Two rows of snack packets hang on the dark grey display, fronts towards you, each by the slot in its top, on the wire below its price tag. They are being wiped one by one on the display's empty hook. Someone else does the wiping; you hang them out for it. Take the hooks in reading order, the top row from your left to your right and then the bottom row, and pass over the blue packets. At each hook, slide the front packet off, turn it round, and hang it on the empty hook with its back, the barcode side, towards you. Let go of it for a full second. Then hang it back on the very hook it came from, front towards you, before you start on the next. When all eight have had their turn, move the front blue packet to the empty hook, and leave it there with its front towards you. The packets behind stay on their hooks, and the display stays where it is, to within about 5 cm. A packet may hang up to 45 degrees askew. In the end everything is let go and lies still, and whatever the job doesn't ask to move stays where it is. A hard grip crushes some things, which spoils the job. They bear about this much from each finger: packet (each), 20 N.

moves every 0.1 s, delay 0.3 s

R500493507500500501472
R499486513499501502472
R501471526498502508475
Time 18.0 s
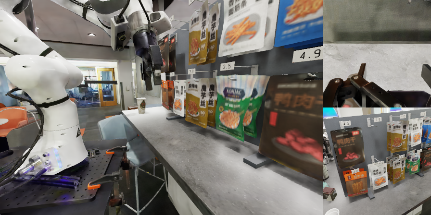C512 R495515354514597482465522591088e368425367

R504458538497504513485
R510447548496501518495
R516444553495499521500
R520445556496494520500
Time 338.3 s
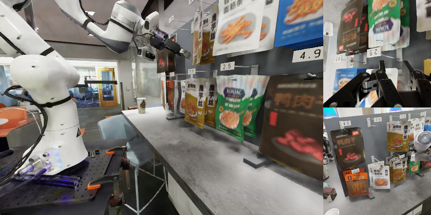C512 R531482392581552472532501595034e375422367

R506505499501501500526
R512511498501501500526
R522520496501500500523
R533529495500500500514
R539531497501499501505
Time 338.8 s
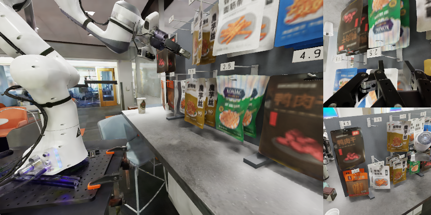C512 R531482392581552472532500595041e375422368

R542530500
R540525503
R536520504
R531515505
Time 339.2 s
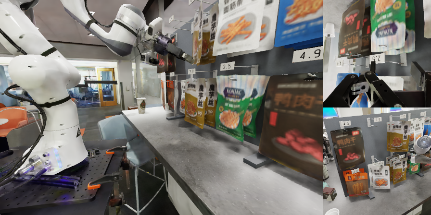C512 R536489389581551471534501594060e381420370

R526512506
R524510505
R522509505
R522510504
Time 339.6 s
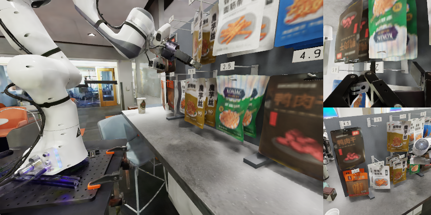C512 R543495388580552471534501594060e392418372

R523511504
R523511504
R523512505
R523512505
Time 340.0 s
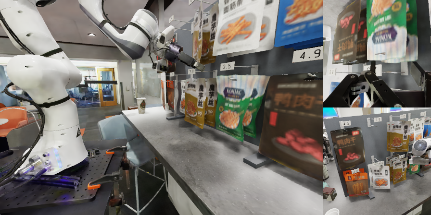C512 R547497388580552471534501594060e397417373

R523512505
R523512505
R523512504
R523511504502498501500
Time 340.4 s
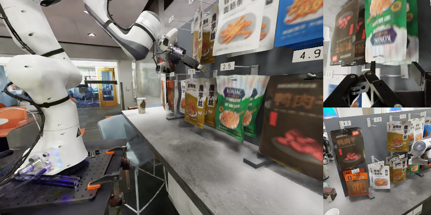C512 R550499388580552471534501594060e402417373

R522511504
R522511504
R521511504
R521511504
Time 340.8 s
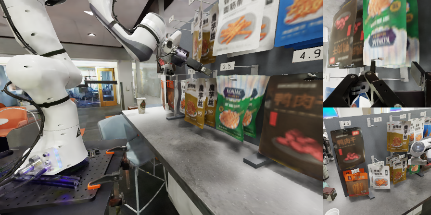C512 R553501388580552471534501594060e406417374

R521511504
R521511504
R520511503
R519511503
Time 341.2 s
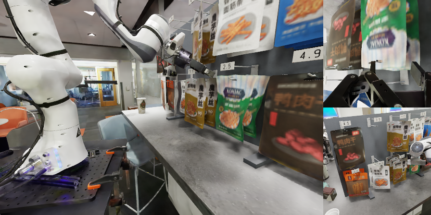C512 R557503388580553471534501594060e411417374

R518511503
R518510502
R517510502501498501500
R517510502
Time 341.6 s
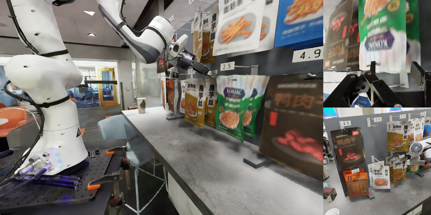C512 R560505388580553471534500594060e414417374

R516510501
R516510501
R515510500
R515511500
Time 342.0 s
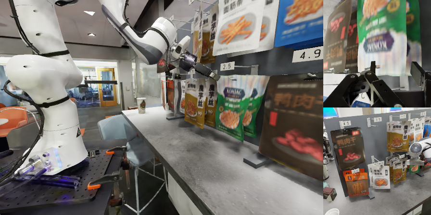C512 R562507388580553471534501594060e417418374

R515512499
R514511498
R512511497
R508509494501501500500
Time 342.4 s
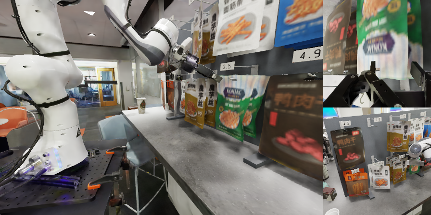C512 R563509387580553471534501594060e419418374

R503508492501502499500
R500507490501504499500
R498507489500504498500
R496508489499504498500
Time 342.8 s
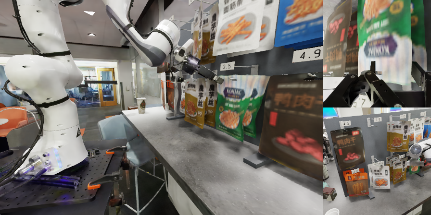C512 R564510386579553470535500594060e421418374

R497507492499503499500
R498508494
R499509496499502499500
R500510497499503498500
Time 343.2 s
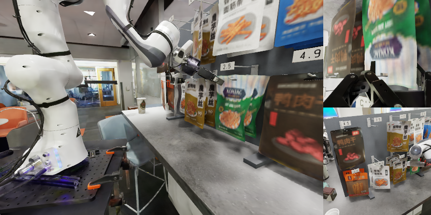C512 R564511383579552467539500592060e421418374

R500511498
R501510500
R502508501
R503507501
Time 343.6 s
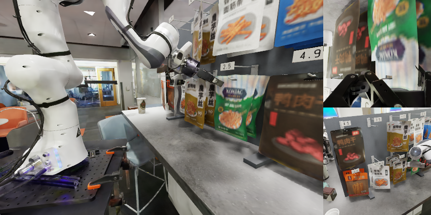C512 R563512381578551464542500591060e421418374

R503506501
R503505501
R503504502
R503501502
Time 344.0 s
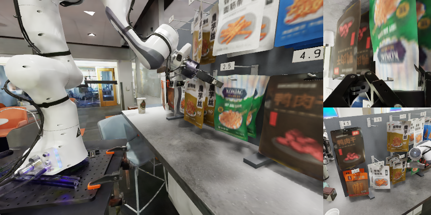C512 R562513381578550464542500591060e421418374

R503499502
R503498501
R502498500
hold
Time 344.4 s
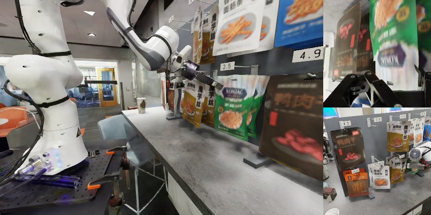C512 R563515381578550464542500591060e422419374

hold
hold
hold
R500501500500500500464
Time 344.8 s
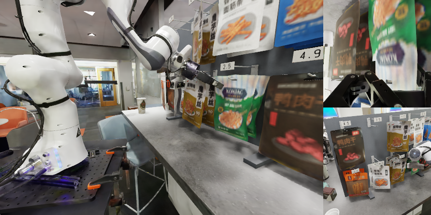C512 R563514382579550464542500591060e423419374

R500500500500500500464
R500500500500500500467
R500500500500500500477
R500500499500500500486
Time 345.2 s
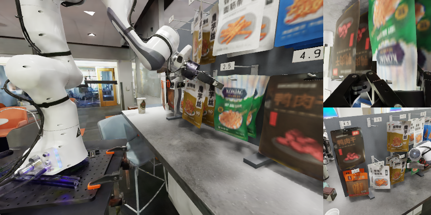C512 R563515382579550464542500591047e423419374

hold
hold
hold
hold
